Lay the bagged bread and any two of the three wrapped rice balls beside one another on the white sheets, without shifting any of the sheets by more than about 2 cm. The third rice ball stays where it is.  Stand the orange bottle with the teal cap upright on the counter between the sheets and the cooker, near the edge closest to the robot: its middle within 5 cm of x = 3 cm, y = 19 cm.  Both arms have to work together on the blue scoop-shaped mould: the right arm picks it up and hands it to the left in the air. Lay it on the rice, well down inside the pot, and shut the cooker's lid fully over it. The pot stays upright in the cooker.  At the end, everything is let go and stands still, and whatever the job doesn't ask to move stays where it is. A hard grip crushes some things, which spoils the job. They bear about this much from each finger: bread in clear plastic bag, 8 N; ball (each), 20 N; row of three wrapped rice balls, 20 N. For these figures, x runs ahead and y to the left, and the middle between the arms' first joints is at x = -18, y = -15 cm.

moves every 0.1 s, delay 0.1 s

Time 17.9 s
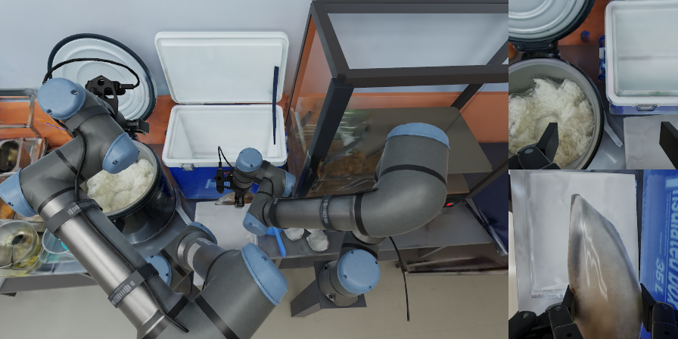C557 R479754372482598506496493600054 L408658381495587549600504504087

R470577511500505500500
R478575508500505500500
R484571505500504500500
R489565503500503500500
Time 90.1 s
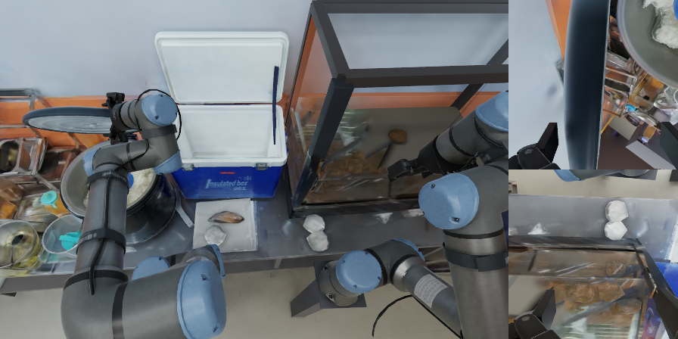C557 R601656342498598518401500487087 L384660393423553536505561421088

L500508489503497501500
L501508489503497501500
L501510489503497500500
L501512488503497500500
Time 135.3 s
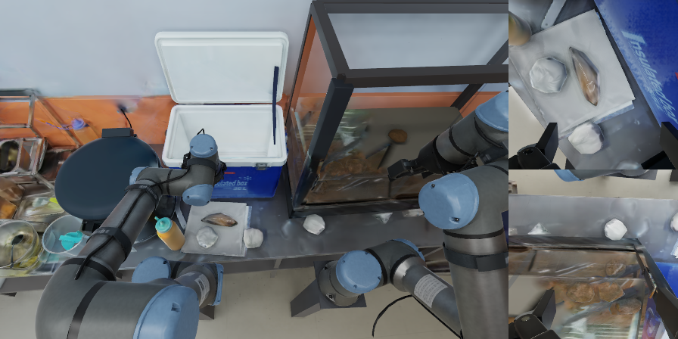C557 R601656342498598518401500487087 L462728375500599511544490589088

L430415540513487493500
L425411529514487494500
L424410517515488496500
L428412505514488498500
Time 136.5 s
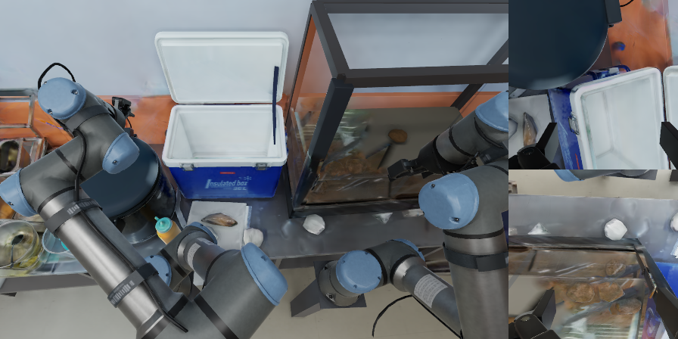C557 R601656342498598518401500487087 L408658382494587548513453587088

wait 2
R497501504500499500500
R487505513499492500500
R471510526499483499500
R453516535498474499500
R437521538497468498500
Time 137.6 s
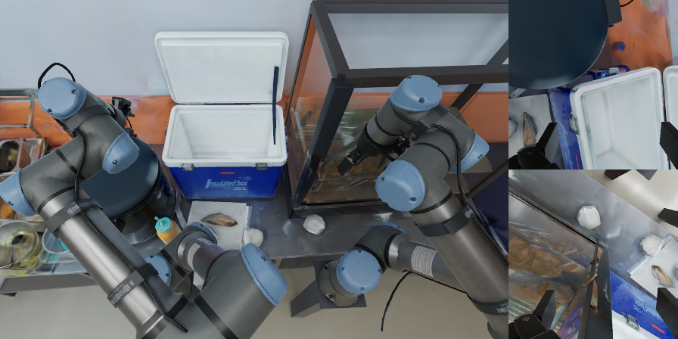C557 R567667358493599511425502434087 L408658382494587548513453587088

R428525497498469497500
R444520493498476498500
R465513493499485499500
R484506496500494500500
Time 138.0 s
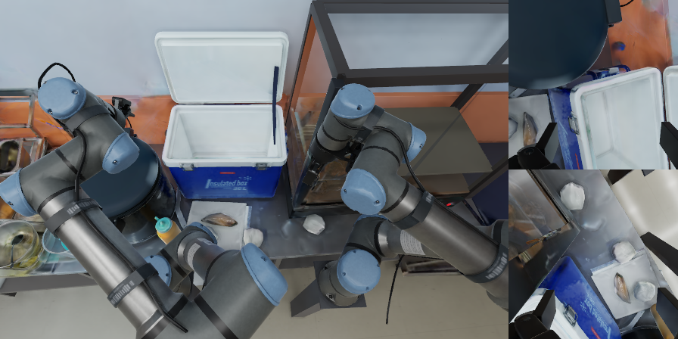C557 R542675357493600506454502411087 L408658382494587548513453587088

R496502499
hold
hold
hold
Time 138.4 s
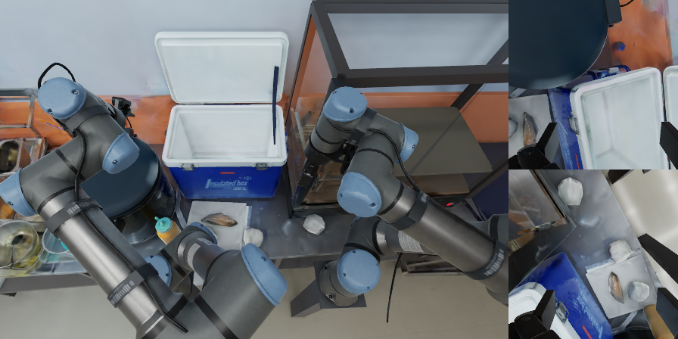C557 R540676356493600506456502410087 L408658382494587548513453587088

R497502501
R490508505500498499500
R480517509
R469527514499496499500
R460536516499495499500
R453546517499493499500
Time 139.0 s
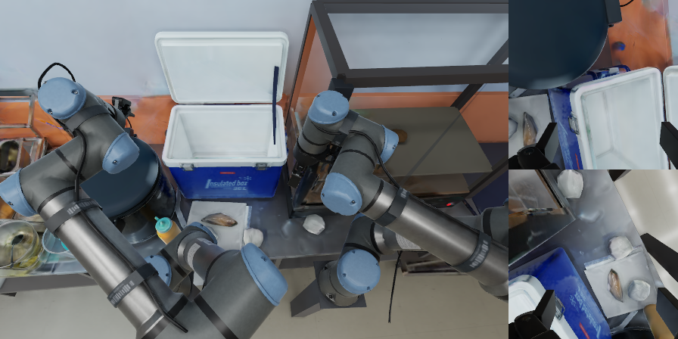C557 R532683360494600506459503409087 L408658382494587548513453587088

R450555516499493499500
R449564515499493499500
R449572512499492498500
R452579508499491498500
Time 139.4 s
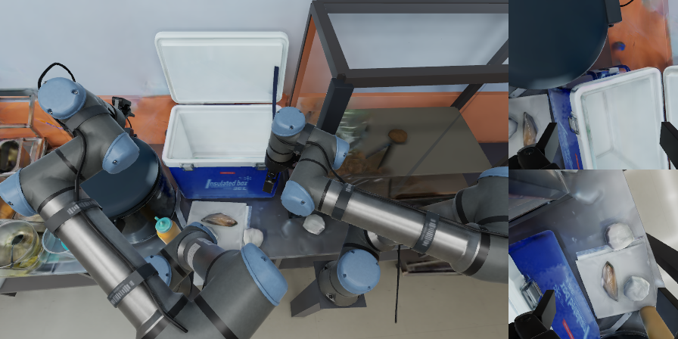C557 R513703365494600504468502405087 L408658382494587548513453587088

R457584503499491498500
R464588498499491499500
R471589493499491499500
R480587489499490498500
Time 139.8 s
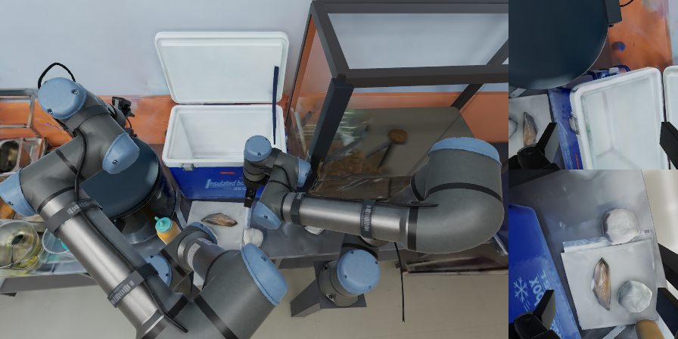C557 R498734365496600503479502402087 L408658382494587548513453587088

R488584485499491498500
R496579482499491498500
R502573481499492499500
R507564480499492498500
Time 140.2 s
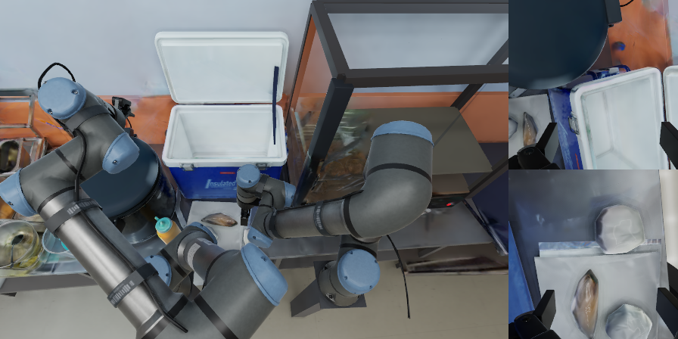C557 R494765360498600501490501400087 L408658382494587548513453587088

R511556480499493499500
R513548482499493499500
R514539484500494499500
R512530487500495499500
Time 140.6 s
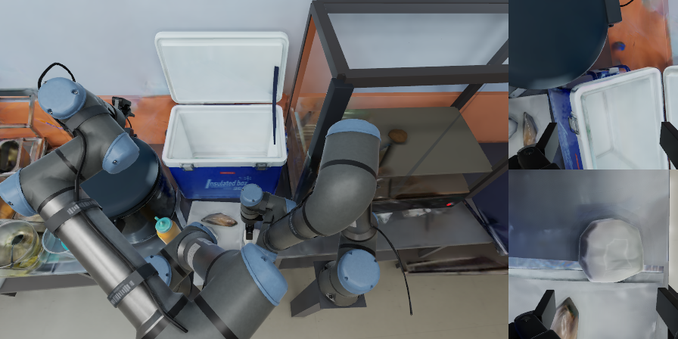C557 R498787353499600500500500400087 L408658382494587548513453587088

R510521490500497499500
R506513494
R503506497
R501501499
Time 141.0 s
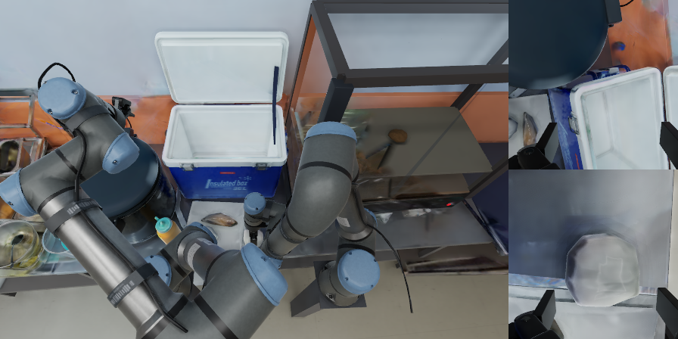C557 R501792350500600500503500400087 L408658382494587548513453587088

hold
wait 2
R501506500500500500493
R501512500500500500493
R502517500500500500493
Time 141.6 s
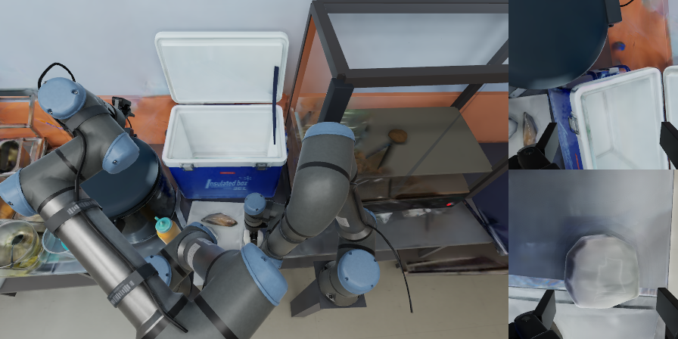C557 R501794350500600500503500400080 L408658382494587548513453587088

R502516500
R502515500500501500500
R502512500
R501511501
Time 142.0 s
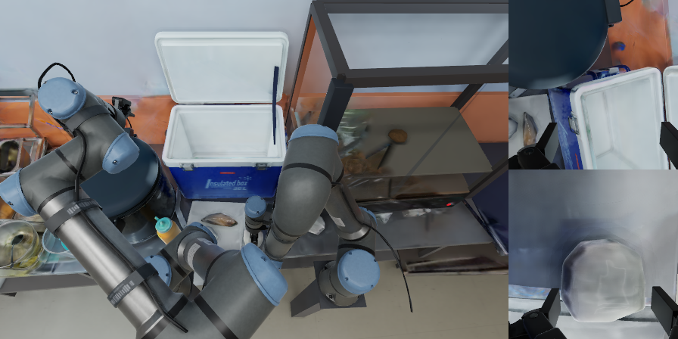C557 R502799350500600500503500400080 L408658382494587548513453587088

R500510501
R500510501
R499509500
R499509500
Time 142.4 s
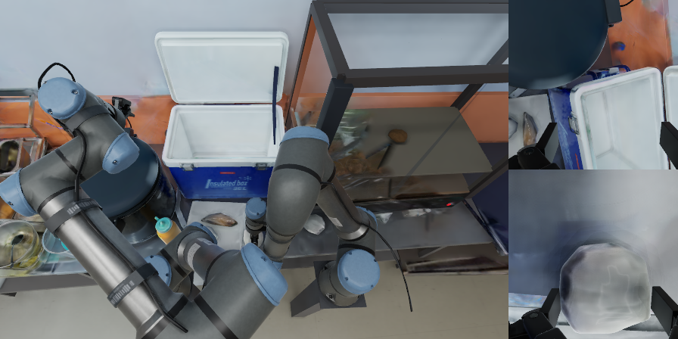C557 R502802350500600500502500400080 L408658382494587548513453587088

R499508500
R500507500
R499506500
R499506500
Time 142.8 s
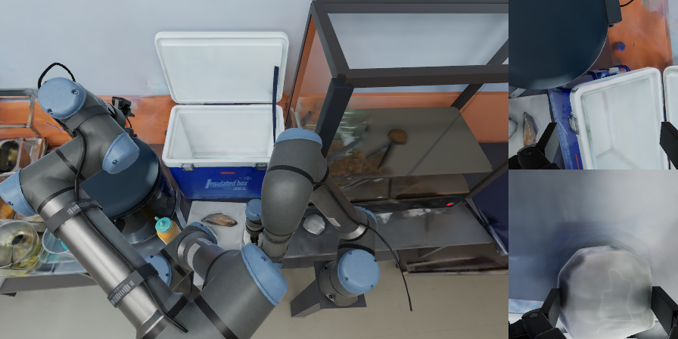C557 R502805350500600500502500400080 L408658382494587548513453587088

R499505500
R500505500
R499504500
R499504500
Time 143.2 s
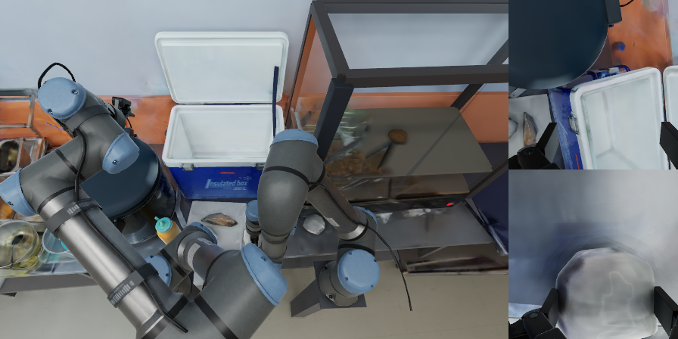C557 R502807350500600500502500400080 L408658382494587548513453587088

R499503500
R499503500
R499503500
R499503500
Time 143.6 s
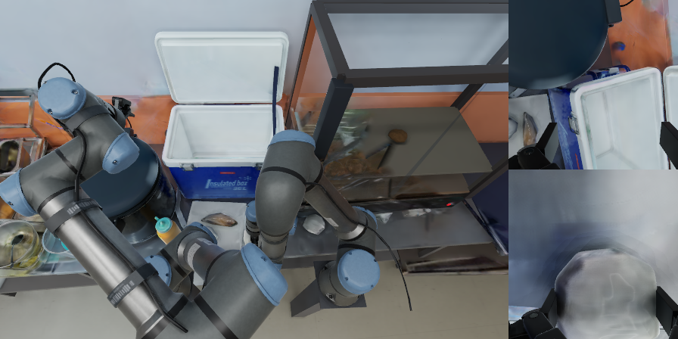C557 R502808350500600500502500400080 L408658382494587548513453587088

R499504500
R499503500
R499503500
R499503500
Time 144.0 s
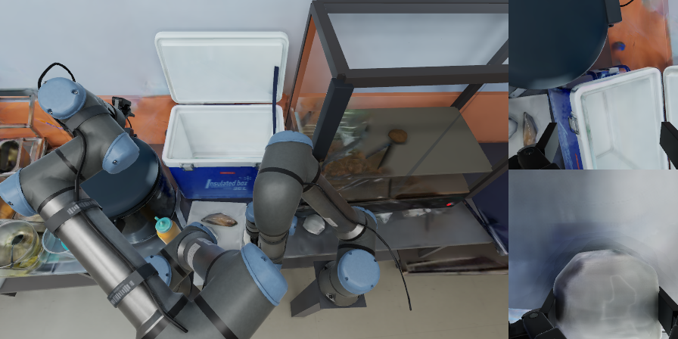C557 R502809350500600500502500400080 L408658382494587548513453587088

R499504500
R499503500
R499503500
R499502500
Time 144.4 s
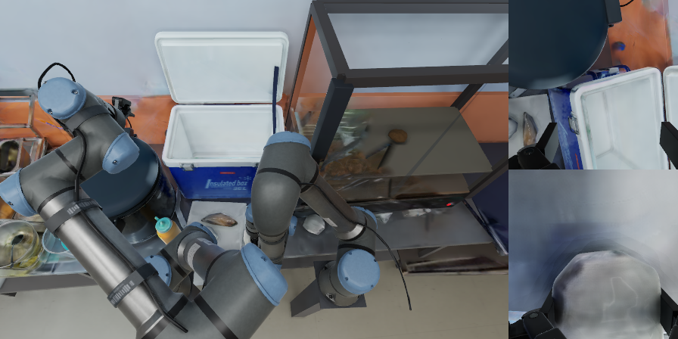C557 R502810350500600500502500400080 L408658382494587548513453587088

hold
R499500500500500500489
R499500500500500500489
R500500500500500500489
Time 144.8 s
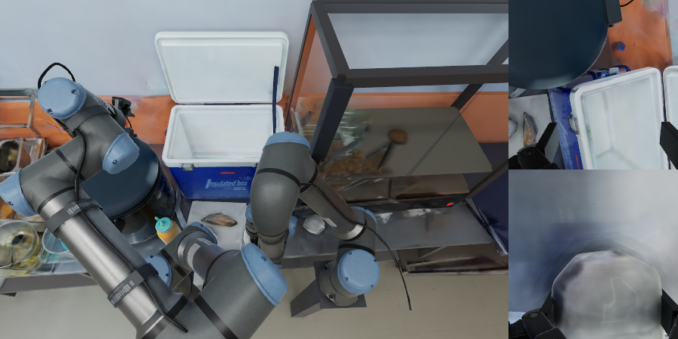C557 R502810350500600500502500400075 L408658382494587548513453587088

hold
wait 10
R500498500
R500495500
R502488500
